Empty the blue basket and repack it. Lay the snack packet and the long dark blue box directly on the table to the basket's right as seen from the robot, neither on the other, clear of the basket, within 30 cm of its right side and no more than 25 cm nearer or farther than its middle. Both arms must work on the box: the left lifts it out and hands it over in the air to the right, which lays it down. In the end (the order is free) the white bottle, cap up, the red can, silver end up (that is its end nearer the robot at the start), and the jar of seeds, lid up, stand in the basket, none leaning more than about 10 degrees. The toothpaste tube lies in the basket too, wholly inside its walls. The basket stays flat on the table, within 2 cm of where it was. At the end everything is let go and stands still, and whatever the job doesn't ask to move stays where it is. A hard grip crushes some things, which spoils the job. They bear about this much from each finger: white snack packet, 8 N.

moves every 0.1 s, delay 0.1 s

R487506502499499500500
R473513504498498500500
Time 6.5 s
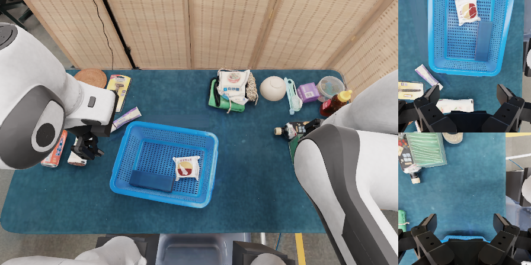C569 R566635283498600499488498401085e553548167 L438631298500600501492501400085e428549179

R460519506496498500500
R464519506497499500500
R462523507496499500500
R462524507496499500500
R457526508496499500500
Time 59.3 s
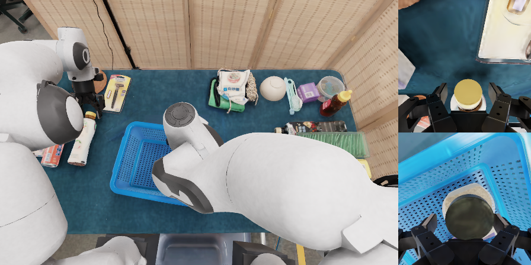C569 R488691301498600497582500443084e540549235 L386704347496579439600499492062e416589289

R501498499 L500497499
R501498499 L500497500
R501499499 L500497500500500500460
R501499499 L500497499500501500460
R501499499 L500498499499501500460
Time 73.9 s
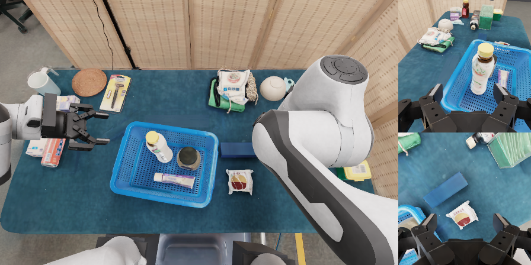C569 R554651301499600498583500444084e558541192 L430651312579558517523497403076e427540219

L448511509491483501500
L448512508491482501500
L452511507491483500500
L452512505492482500500
L451512504492481499500
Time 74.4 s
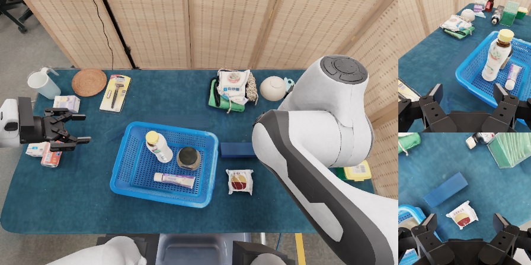C569 R554651301499600498583500444084e558541192 L412654314573561529543491410076e424541221

L456511504493483499500
L455512502493481499500
L454513501492480499500
L460511501493482499500
L459513497493481498500
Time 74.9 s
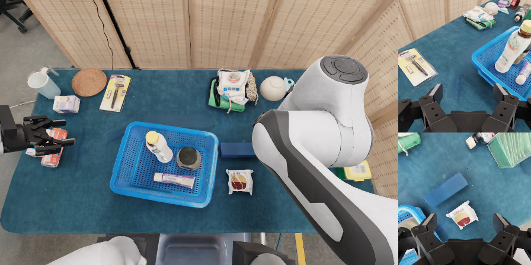C569 R554651301499600498583500444084e558541192 L396658312565565540561487422076e422541222

L457514495493479498500
L463513495494481498500
L462515492494480499500
L461517490494479499500
L468515491494482499500
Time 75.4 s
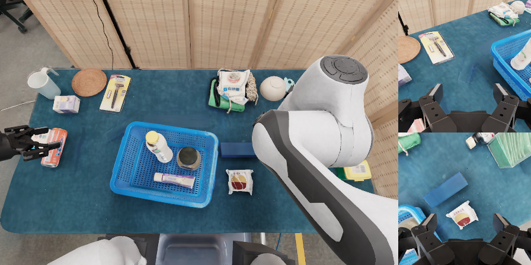C569 R554651301499600498583500444084e558541192 L382661310554568550577484439076e420541222

L465516489494481498500
L462517488494479498500
L467515490495481498500
L464516488494480498500
L462517487494479499500
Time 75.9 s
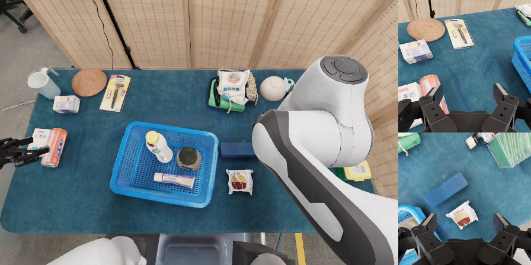C569 R554651301499600498583500444084e558541192 L369666305541571557589482458076e419541223

L467515490495482499500
L465518489495481498500
L466520489494481498500
L469520490495483498500
L477523494496487498500
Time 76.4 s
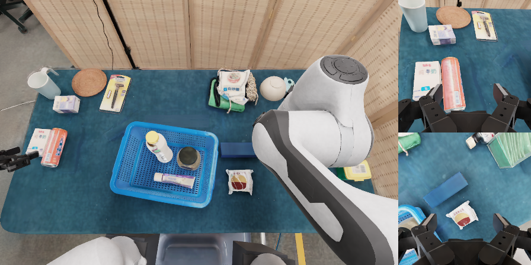C569 R554651301499600498583500444084e558541192 L357671300527575560596481480076e417542224

L485525498497490498500
L489525501497493498500
L492524502498495499500
L492522504498497500500
L493519506
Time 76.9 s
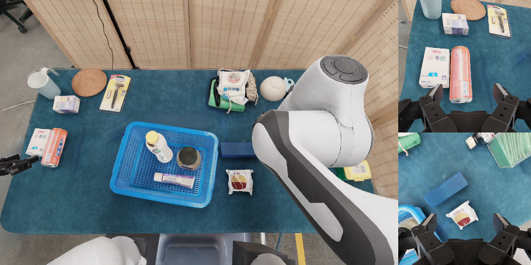C569 R554651301499600498583500444084e558541192 L354678297522576561597479491076e414543229

L493517507
L493516507499498501500
L492516507
L493514507
L493512507
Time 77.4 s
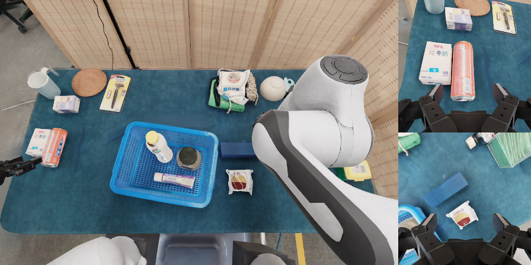C569 R554651301499600498583500444084e558541192 L354682297520577561598479494076e412544232

L493509507
L493507508
L494506508
L494505508
L495505506
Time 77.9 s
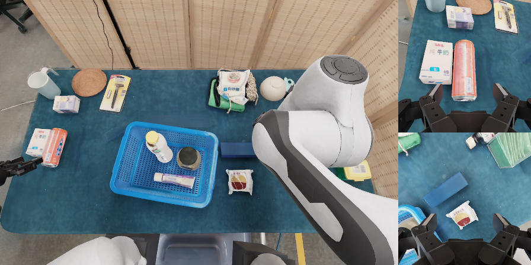C569 R554651301499600498583500444084e558541192 L353683297520577561598479494076e411545234

L496505504
L497503501
L498501499
L499499498
L500498498
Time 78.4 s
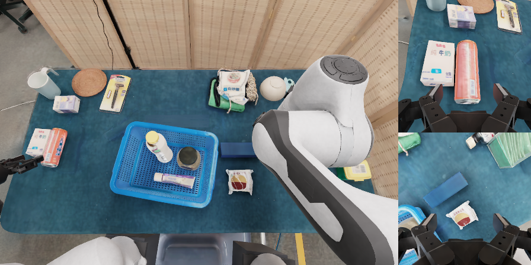C569 R554651301499600498583500444084e558541192 L352685299520578560598479494076e410546236

L501497499
L502497500
L502497501
L502497500
L502497500
L502497500
L502497500
L502498500
L502499499
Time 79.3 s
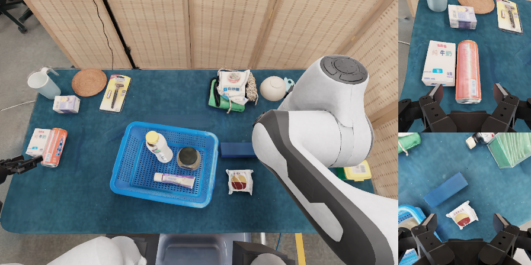C569 R554651301499600498583500444084e558541192 L351685299520577560598480494076e410546236

L502499499
L502500499
L503500499
L505513500
L508525502
L509535504
L508542504
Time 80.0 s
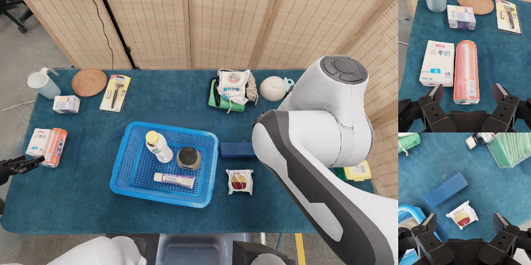C569 R554651301499600498583500444084e558541192 L353686299519577561598479495076e409546237

L505543504
L502541504
L499537506
L497534507
L495526507
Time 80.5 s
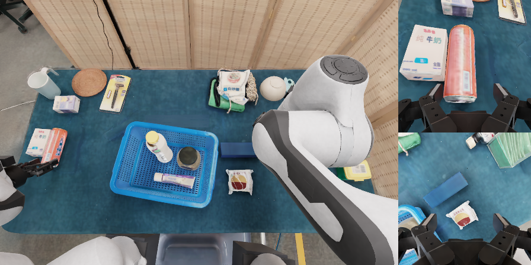C569 R554651301499600498583500444084e558541192 L358698299520577561598479495076e405550245

L494519506
L493513506500501500460
L492509506501501500460
L493507505501501500460
L496505503500501500460
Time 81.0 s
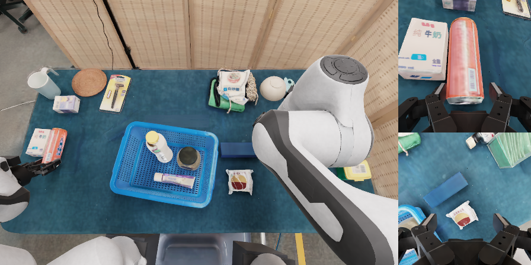C569 R554651301499600498583500444084e558541192 L357702300520577560598479495059e403553249

L499503501500501500460
L501503500499500500460
L501503499499500500460
L501503499499500500460
L501503499
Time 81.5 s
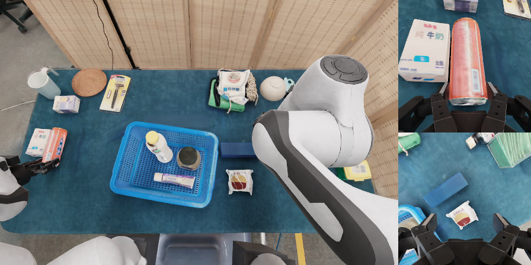C569 R554651301499600498583500444084e558541192 L356702301520577561598479494053e403553249

L501503499
L501503499
L501503499
L501503499
L501503499
L501503499
L501503499
L504486499497499498490
L508469498495497497490
L514455498491495495490
L519442498489493494490
L528436499487490493490
L535435498485488492490
L541438497483486491490
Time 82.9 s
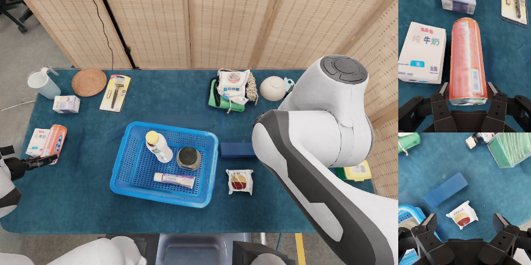C569 R554651301499600498583500444084e558541192 L360694302524583551596471502053e409549243

L543442496482485491490
L544445496482484491490
L543447497482483491490
L543448497482483491490
L544449497482484490490
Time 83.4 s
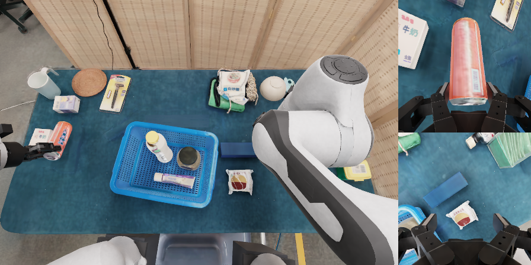C569 R554651301499600498583500444084e558541192 L373679303529590532589462525053e419542228

L543449497481484490490
L541450496481484491490
L537450497480484491490
L534450497480484492490
L533450497480484492490
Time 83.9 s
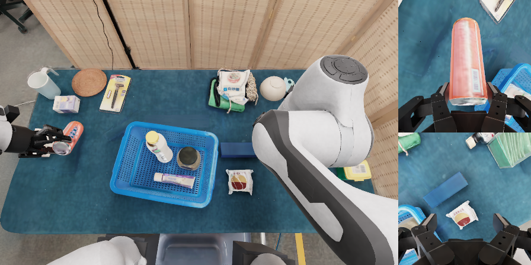C569 R554651301499600498583500444084e558541192 L390666304540591515577459549053e426540219

L532451497479485492490
L535454495479485492490
L537457493478485493490
L539462489479486494490
L541466486480487494490
